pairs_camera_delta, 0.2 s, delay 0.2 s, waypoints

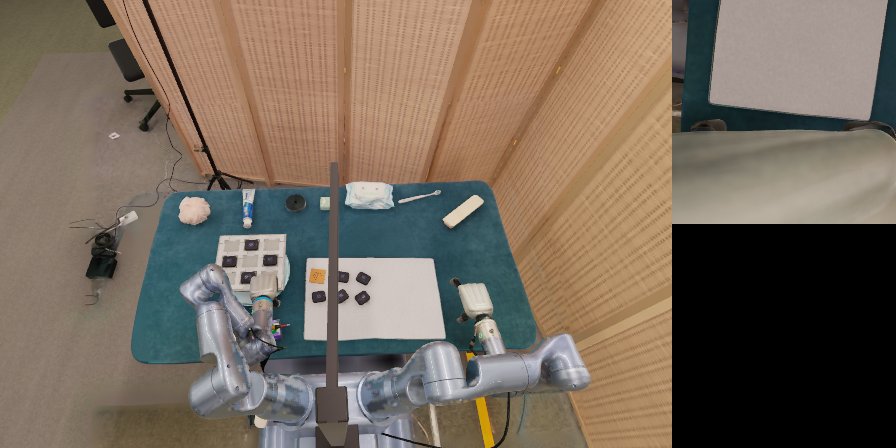R 383 245 1194, -38 29 88, -13 -96 26, 103, tips -24 69 138, -34 157 144, -32 80 87, -47 77 77, -62 78 66. L -192 233 1227, 31 46 83, -16 -84 52, 31, tips 0 91 119, 18 122 142, 24 77 98, 36 78 78, 52 78 69. Camera 1287, -1 -53 -85

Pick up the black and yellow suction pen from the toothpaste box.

R: grip=+1 index index_x=+0 index_y=+0 index_z=+0 | L: position x=-25 y=+53 z=-9 rotation rx=+0.6 ry=+1.3 rz=-2.0 grip=-3
